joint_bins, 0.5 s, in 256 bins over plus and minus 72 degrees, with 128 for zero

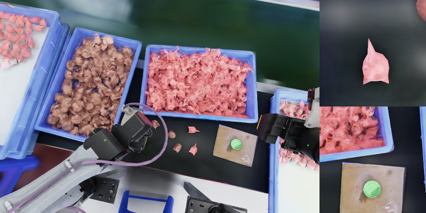R joints -13 78 98 -83 -5 -11, 279 -277 319, 47 -1 -88, -1 -100 0, 93. L joints -36 72 42 -47 -8 -34, 205 110 83, 28 -2 -96, -2 -100 2, 54. Camera 150 1 772, 24 5 -97, 21 -98 0

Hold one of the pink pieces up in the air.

128 128 128 128 128 128 255 126 131 126 132 128 126 147
